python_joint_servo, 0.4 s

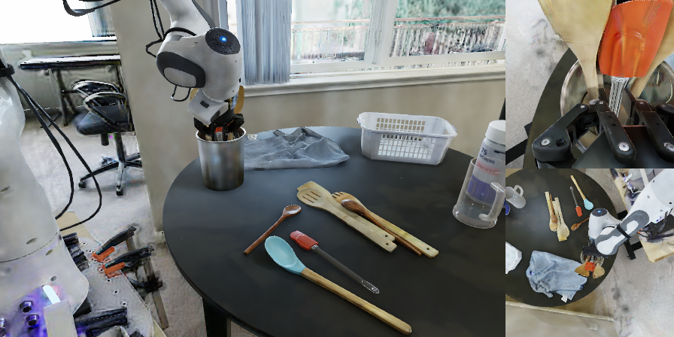R joints -15 3 26 -142 71 152 69, 511 148 149, 28 52 -81, 87 -49 -1, 26. Camera 10 -572 495, 59 67 -46, 74 -67 -2
arm.servo_j([-0.265, 0.059, 0.459, -2.479, 1.234, 2.652, 1.208])
arm.gripper.move(0.026)

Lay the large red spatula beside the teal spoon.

arm.servo_j([-0.257, 0.126, 0.464, -2.433, 1.254, 2.683, 1.180])
arm.gripper.move(0.027)
